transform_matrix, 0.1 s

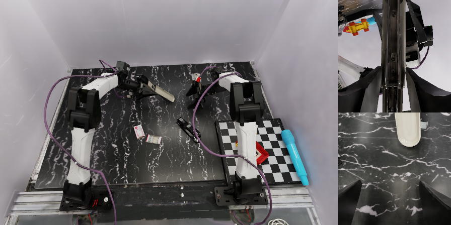R 460 -134 40, -2 93 -38, 100 1 -2, 78. L 473 29 112, -2 -88 -47, 94 -18 29, 34. Camera -129 -37 835, 55 0 -84, -3 -100 -2
right matrix: 0.017 1.000 -0.018 0.460 0.379 0.010 0.925 -0.134 0.925 -0.023 -0.379 0.040; gripper: 0.078
left matrix: 0.336 0.942 -0.023 0.473 0.433 -0.176 -0.884 0.029 -0.836 0.287 -0.467 0.112; gripper: 0.034

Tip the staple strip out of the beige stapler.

left matrix: 0.754 0.657 0.004 0.482 0.319 -0.361 -0.877 0.036 -0.575 0.662 -0.481 0.112; gripper: 0.000
